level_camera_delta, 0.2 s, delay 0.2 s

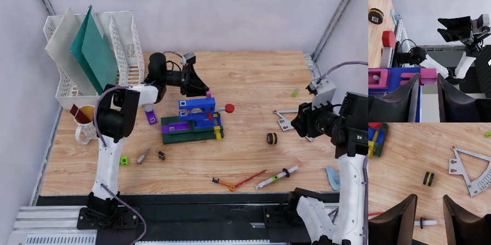R 345 679 431, -27 57 78, 93 -4 36, 33. L 69 727 593, 99 -1 -15, -1 -100 -2, 19. Camera 920, -1 85 53, 100 1 0

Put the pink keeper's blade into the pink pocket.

R500500500500500500501 L502511501498500501481
